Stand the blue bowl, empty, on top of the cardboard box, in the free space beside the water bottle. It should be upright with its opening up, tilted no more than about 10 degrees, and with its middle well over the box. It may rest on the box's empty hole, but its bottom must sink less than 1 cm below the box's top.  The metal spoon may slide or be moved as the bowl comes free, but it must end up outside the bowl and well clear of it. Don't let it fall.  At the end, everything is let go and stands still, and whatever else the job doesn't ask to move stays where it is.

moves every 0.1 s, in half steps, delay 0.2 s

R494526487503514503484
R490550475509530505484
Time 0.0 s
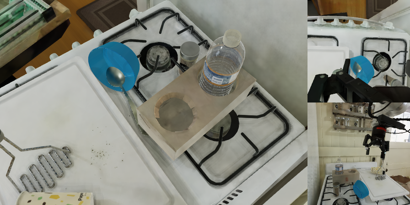C562 R459568344500594534578478558086e356482380

R486572463512544507481
R486584458516550508491
R487584461516554508488
R491580467516554508494
R493576474515554510488
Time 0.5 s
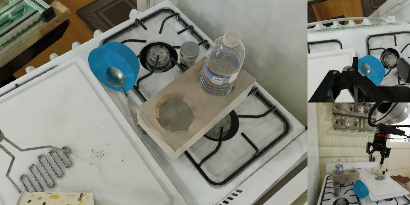C562 R456577340503592539588479542064e358482379

R496572477515554510494
R497568480515554510490
R498566482514556509494
R499564485514556509489
R500564489514556509494
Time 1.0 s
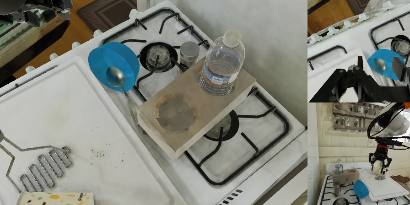C562 R455591335511589545598483510048e363482374

R503562493516556508495
R504560495515554510500
R505558498515554510500
R506554500515554510500
R504538500511540506500
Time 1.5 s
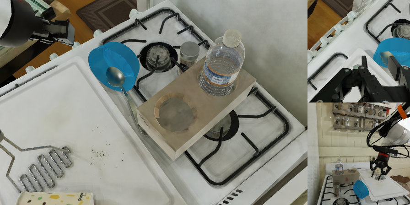C562 R456602333520586547597488480039e367482371

R504532501510538508500
R505528504508536507500
R509526505509536505500
R506520507507526505500
R505518508505522504500
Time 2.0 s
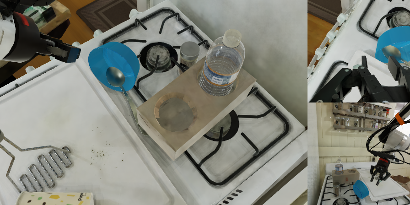C562 R457611334529583547589496454039e370482368

R507516509505522504500
R508516512505524504500
R508518512506524507500
R508518512506522507500
R507514511505518504500
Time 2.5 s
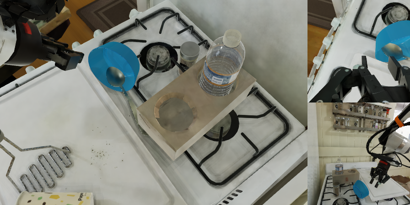C562 R458614334533582547583499444039e371483368

R505510508503514503500
R504506506501510503500
R503502503499506502500
R503500503
R503500503
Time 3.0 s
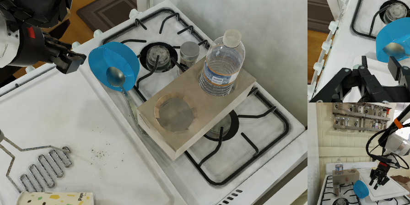C562 R458616335535582546578502437039e372483367

R502500505
R500500504
hold
hold
hold
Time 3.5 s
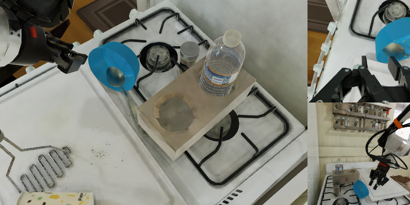C562 R459616336535582545577503436039e372483367

hold
hold
hold
hold
hold
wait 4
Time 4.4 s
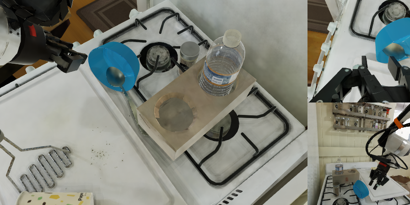C562 R459616336535582545576502436039e372483368

hold
R512516507
R523530513503500499500
R534546519
R537560522503498499500
R535564521
R532562516
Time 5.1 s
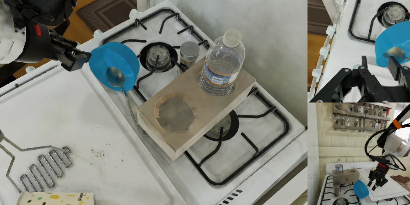C562 R461617338537581545575503434039e372483367

R531552509
R528542504
R524528498501496498461
R521520495501496498461
R517514494501496498465
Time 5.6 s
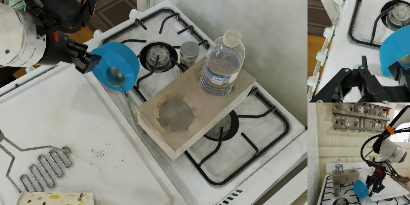C562 R464626342536581546575504434037e380485363

R515512493499496497474
R513510494499496497483
R513512494499496497493
R512510496501496498495
R510508497501498498495
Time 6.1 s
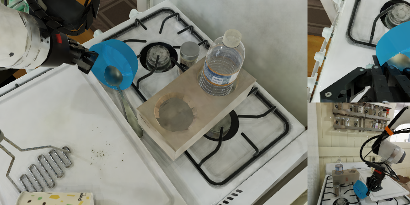C562 R465627342536581546575504434005e381485362

R506506500501498498495
R501504503
R499504504
R496502505
R496502505
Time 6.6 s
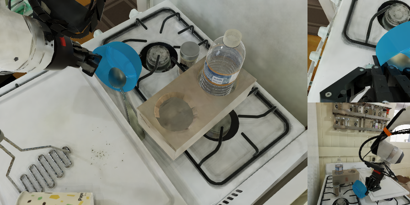C562 R467627341537581546576502435005e383486361

R496494505508502496495
R498484506516506491495
R498476506523508485495
R498468506529508479495
R499464508531508475495
R503462510532508471495
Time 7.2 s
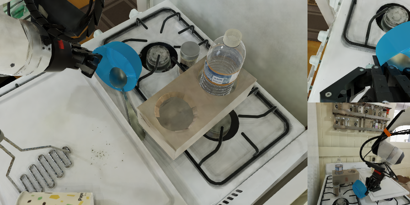C562 R467627341540578548574503433005e383486360

R505466510533508469495
R506468513533508469495
R508472518533506468495
R511474521534506466495
R510478519527504474495
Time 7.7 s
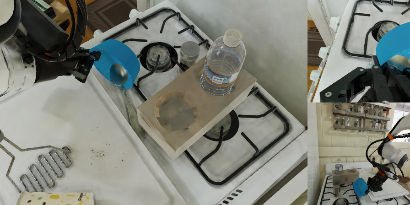C562 R467624342556559558570504429005e385488354

R509480516517500483495
R510478514510498489495
R511478517507496494495
R511476517506496496495
R511476517506496496495
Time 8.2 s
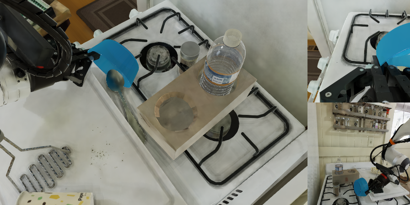C562 R467624343564546562568504427005e387490349

R511476517506496496495
R511476517506496496495
R506474507491494501495
R501472498476492506495
R499462491462488509495
R494450487452484514495
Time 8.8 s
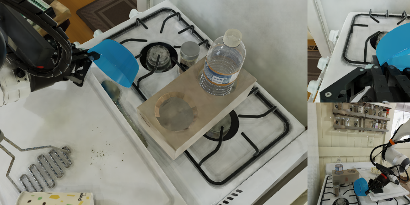C562 R468624342563547561568503427005e387490350

R491436484449484515495
R487428482449486517495
R486426480449488517495
R484428479449488517495
R486432474447488517495
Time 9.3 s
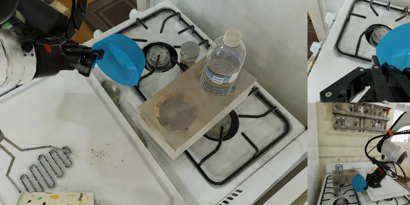C562 R470619339554567552576489436005e381486359

R488438470447488517495
R492442463448490515495
R496444460448490515495
R500446455448490515495
R505448451448490515495
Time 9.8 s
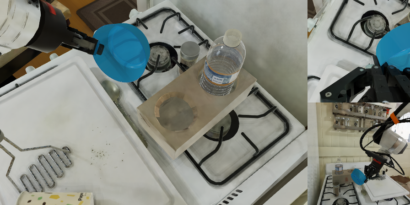C562 R472610334542585533584478449005e372483370

R514448445448490513495
R519450439448490513495
R521452431448490513495
R525456428449490511495
R530460426449490511495
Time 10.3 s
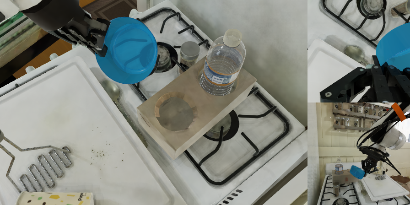C562 R475605328532594511590473465005e370482375

R534466425449490511495
R539474425449490511495
R544478427449490511495
R546482428451490512495
R550486429452490510495
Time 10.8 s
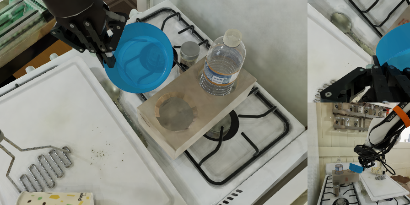C562 R480599317524596483595473483005e372483375

R552488430452490510495
R548492435454490509495
R535492447466494506495
R530494454473498505495
R524494458480500503495
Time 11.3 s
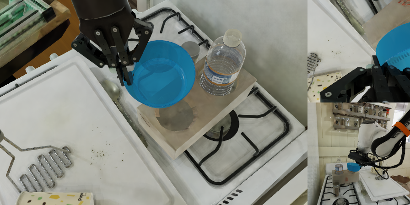C562 R490600307520588456598478502005e380484367

R520492463482502502495
R519492466485502501495
R516492470485502501495
R515490471485502501495
R514490473485502501495
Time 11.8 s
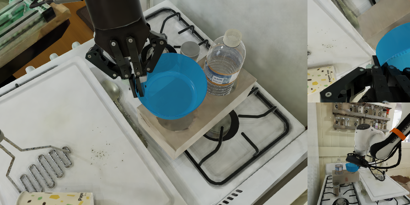C562 R494602303520584450598481506005e385486361

R513490475485502501495
R508486478487504500495
R505484481489504500495
R501480481490504498495
R501478481490504498495
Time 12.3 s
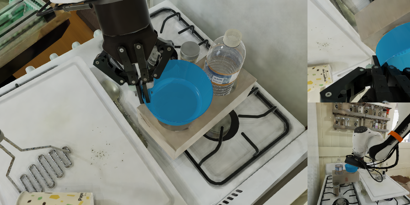C562 R496604301519583447598482508005e387488357

R498478482490504498495
R498478482490502498495
R497482486492502499495
R496486492
R495490496
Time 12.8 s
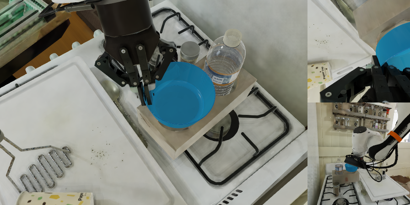C562 R497603299519581445598482507005e388488357

R494492498
R494494500
R494496500
R495498502
R493502502
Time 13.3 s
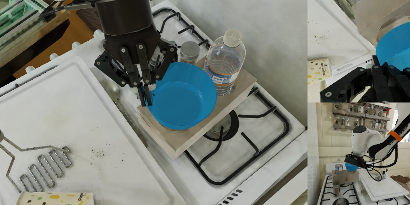C562 R497601298519580443598482507005e388488357

R493504502
R495504502
R496502500
hold
hold
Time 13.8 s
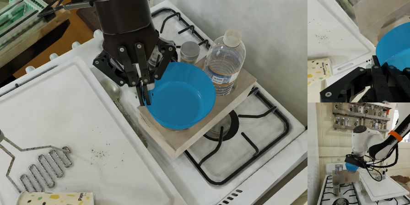C562 R497601299519580443598482507005e387488357

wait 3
R504506500
R507512498
R510514497
R512520496
R515524495
R517528494
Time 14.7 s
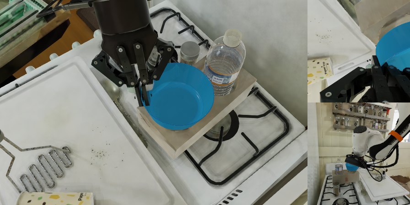C562 R496601298519580443598482507005e387488358

R517530494
R517532494
R519526494
R520526497
R520526497
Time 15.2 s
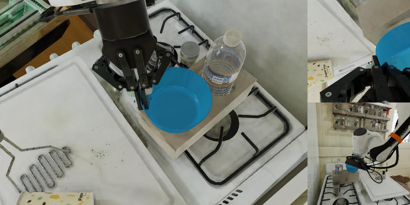C562 R496604298518580442598483507005e388488356

R521524495
R521528495
R520534497
R520536497
R518540498
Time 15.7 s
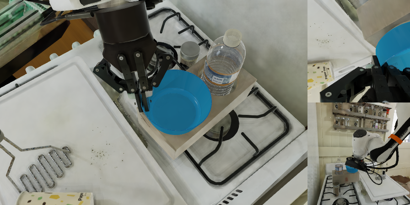C562 R496606298518579442598482507005e389489355

R500500500500500500495
hold
hold
hold
R500502500500500500521
R500502500500500500521
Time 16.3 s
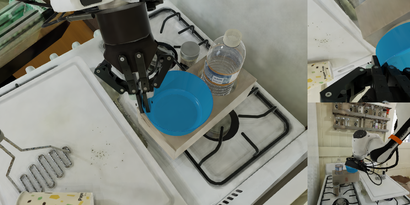C562 R496606297519578441598482507005e389489355

R500502500500500500520
R500502500500500500511
hold
hold
hold
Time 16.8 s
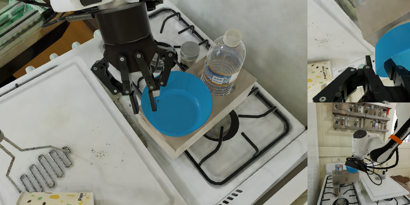C562 R496606297519578441598482507026e389489355

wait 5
R497482514500500500526
R492466527500500500526
R484430548500500500540
R478400564500500500540
R472372569499498502540
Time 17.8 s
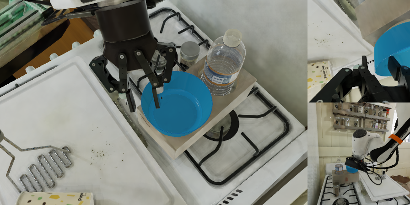C562 R496604299519579441598481507042e388488357

R467356567497498503531
R466392545496498505522
R471434526496500505513
R476478512
R485504505502500505500
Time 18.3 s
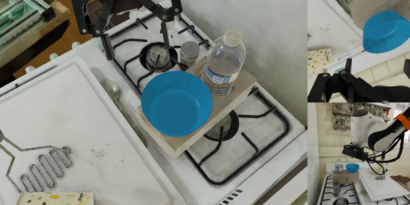C562 R495585308521578441598479507082e378484372

R492510504504498506500
R497508501504498506500
hold
hold
R503498497
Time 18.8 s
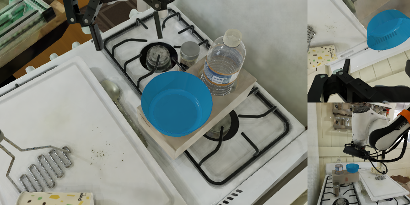C562 R492582310519578441598481507086e375483376

R505498498
R505498498
R505498498
R504498500
R504500500
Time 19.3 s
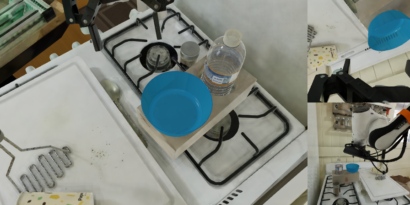C562 R492582310519579441598482507086e375483376

R504502501
R504502501
hold
hold
hold
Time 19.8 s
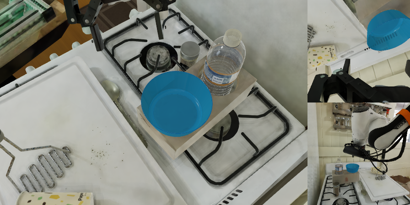C562 R492582310519579441598482507086e375483375

hold
hold
hold
hold
hold
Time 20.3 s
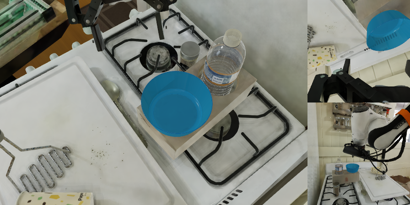C562 R493582310519579441598482507086e376483375

hold
hold
hold
hold
hold
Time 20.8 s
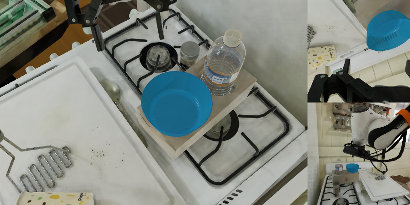C562 R493582310519579441598482507086e376483375

hold
hold
hold
hold
hold
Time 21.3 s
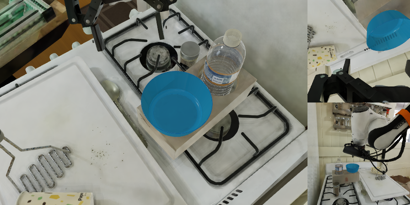C562 R493582310519579441598482507086e376483375

done
